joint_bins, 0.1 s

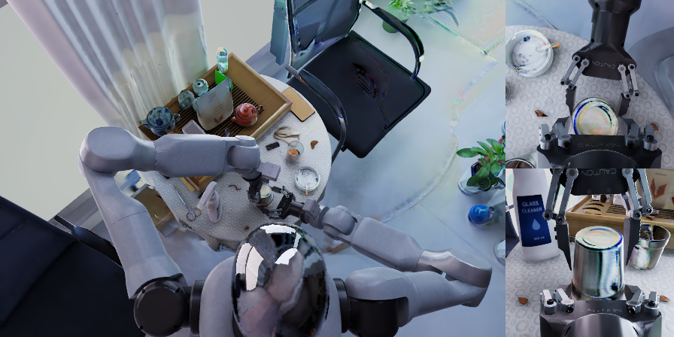R joints -42 32 -36 110 37 -4 -5, 361 -17 35, 44 75 -50, 87 -50 1, 75. L joints 143 64 -91 -104 -45 37 37, 360 -18 83, -9 -23 -97, -93 37 0, 70. Camera -10 46 1311, 35 -2 -94, -1 -100 2

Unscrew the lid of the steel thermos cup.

128 128 128 128 128 128 128 146 121 130 137 125 98 131 103 126
